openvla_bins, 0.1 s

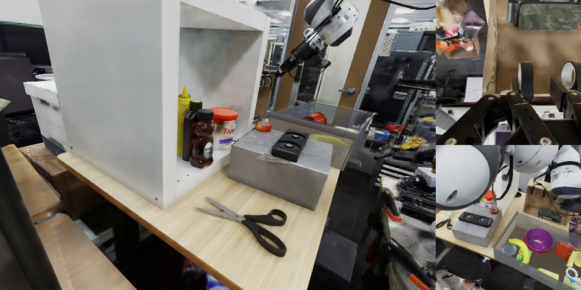R 288 -333 988, -62 48 62, -57 27 -78, 39. Camera 313, 10 -91 -40

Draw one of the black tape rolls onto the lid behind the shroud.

125 129 130 128 128 128 117
